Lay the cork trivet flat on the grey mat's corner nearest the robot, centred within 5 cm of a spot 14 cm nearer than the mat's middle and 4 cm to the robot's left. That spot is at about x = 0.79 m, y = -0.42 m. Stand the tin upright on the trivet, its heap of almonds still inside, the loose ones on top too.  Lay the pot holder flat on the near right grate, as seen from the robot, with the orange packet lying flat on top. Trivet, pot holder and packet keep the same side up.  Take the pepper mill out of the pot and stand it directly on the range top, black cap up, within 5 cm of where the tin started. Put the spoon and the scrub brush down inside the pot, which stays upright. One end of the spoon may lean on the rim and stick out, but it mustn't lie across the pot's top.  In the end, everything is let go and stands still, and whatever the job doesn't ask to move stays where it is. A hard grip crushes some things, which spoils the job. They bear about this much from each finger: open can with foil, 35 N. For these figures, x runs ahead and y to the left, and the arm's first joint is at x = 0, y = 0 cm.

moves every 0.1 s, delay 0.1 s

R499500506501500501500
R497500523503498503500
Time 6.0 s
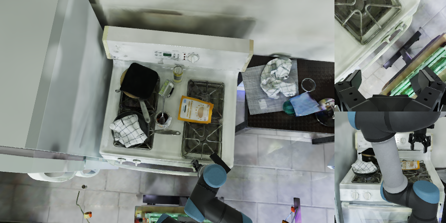C578 R539788239499600499567500425085

R492500548507497507500
R486500579511494512500
R478502611516492518500
R468506638519489522500
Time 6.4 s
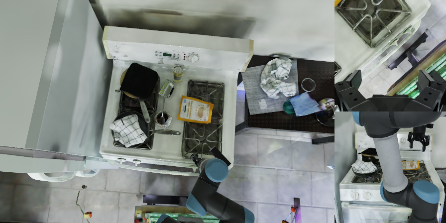C578 R538788249494600504568507427085

R472506614516491519500
R464511628518489521500
R454516638519487524500
R461515611515490519500
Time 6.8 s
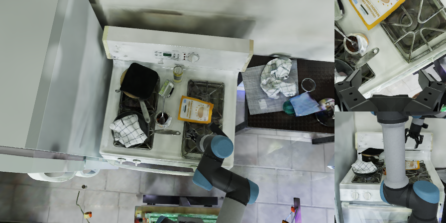C578 R531789279476596517571529435085

R451521623517488523500
R441528627519486525500
R451525601515489520500
R442531604516487522500
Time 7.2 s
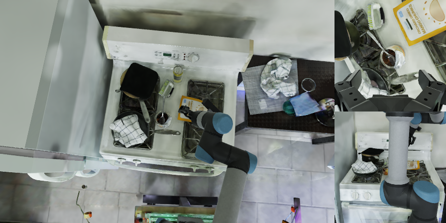C578 R520793309457586527569551448085

R437537600516486523500
R431542596516485524500
R431544586516485524500
R438541569513487521500
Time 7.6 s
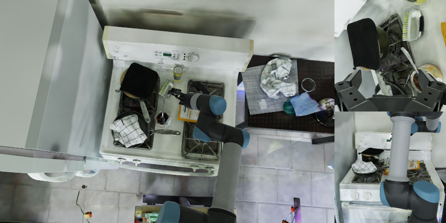C578 R504802337436570532561571466085

R452533549510490516500
R468523530506494511500
R480514517504496506500
R489508508502498503500
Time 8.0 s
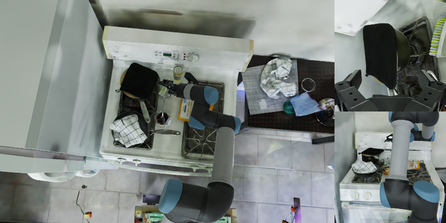C578 R493809348426559532554581476085

R494505503
R496503501
R497503500
R498502500
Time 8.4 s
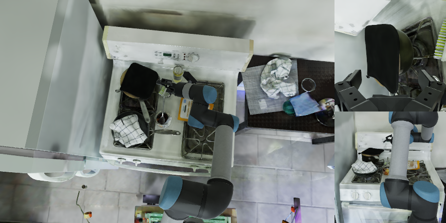C578 R492810349425557532553582478085

R499502500
hold
hold
hold
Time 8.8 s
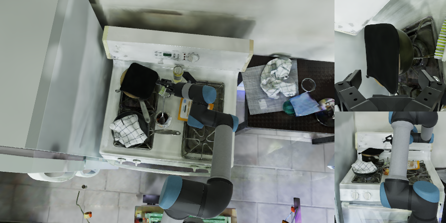C578 R491811349425557532553582478085

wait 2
R497504501500500500480
R493508502500500500480
R489512504500500500480
R488514504
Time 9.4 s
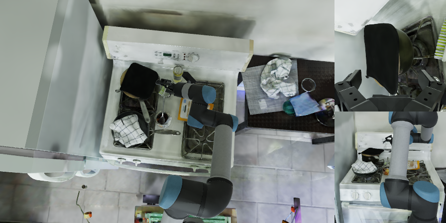C578 R490812349425557532553582478073

R486515505500500500475
R485516505500500500482
R484517506500500500482
R485516506500500500482
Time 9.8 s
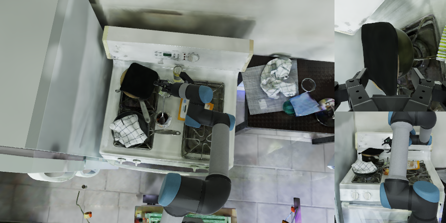C578 R487815350425557532553582478053

R485516506500500500492
R484515507
R486513506
R488511505
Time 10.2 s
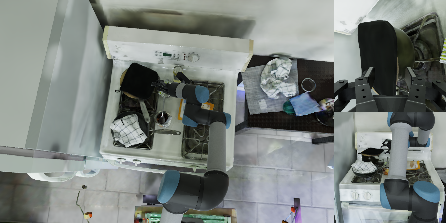C578 R483819352424557532553582478045

R490509504
R492507503
R494505503
R495504502
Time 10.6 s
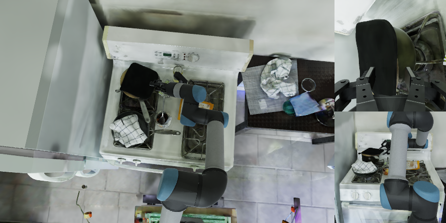C578 R481821353424557532553582478045

R497503502
R498502501500501500460
R499501501500501500460
R499501500500501500460
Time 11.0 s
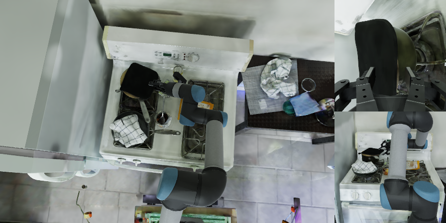C578 R480821353425557532553582478045

hold
R500501499500500500467
R500501499500500500481
R500501499499500500486
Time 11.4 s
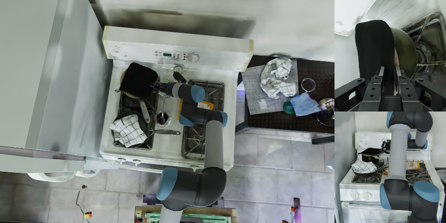C578 R480821353425557533552582478014

R500501499499500500486
R500501499499500500486
hold
hold
hold
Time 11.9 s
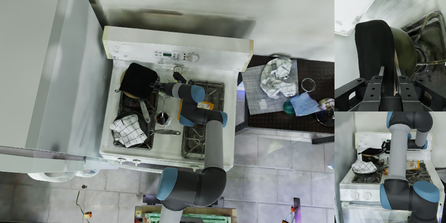C578 R480822353425557532552582477014

hold
R500490499503500505490
R501480497505500511490
R501471496508500516490
R502464495509500519490
R503460495510500521488
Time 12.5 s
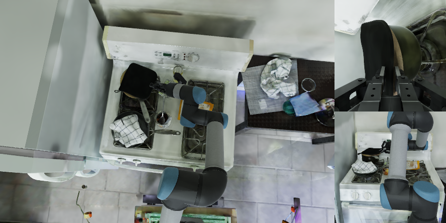C578 R480818352420549534545587480011

R504458495510500522489
R513458490507495514491
R516465488505493508492
R525465483502488501493
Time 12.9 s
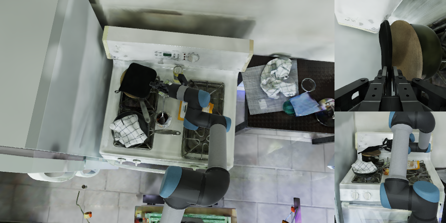C578 R480810351413535536532594486007

R524469483501489498493
R530464479500485494493
R526468481500487494493
R532461475500483492493
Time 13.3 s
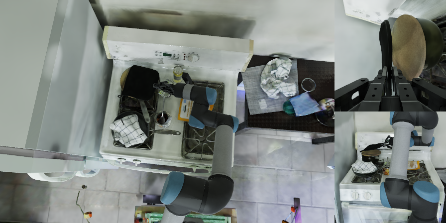C578 R486803346410536526535593490007

R538454470500480490493
R544448466499477488493
R548442462499474486493
R551440460499473486493
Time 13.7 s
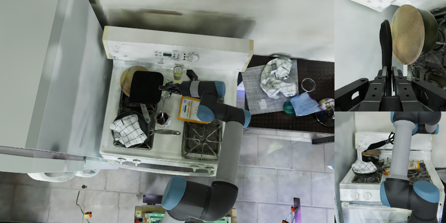C578 R494795341411543513543590494007

R540451468499479489493
R528465477500485493493
R517479487500492496493
R510488494501496498493
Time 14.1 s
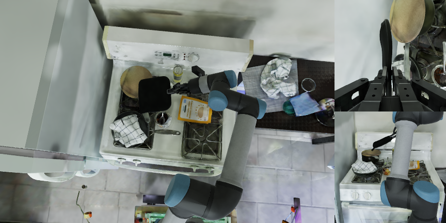C578 R503783332415552495552585502007

R506493498
R505496500
R503497501
R502499501
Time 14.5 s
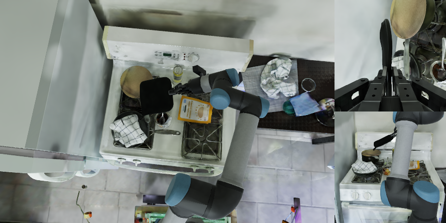C578 R505782332415553493553585504007

hold
hold
hold
hold
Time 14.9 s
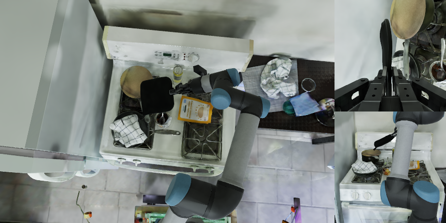C578 R505782332416553494553585504007

hold
hold
hold
hold
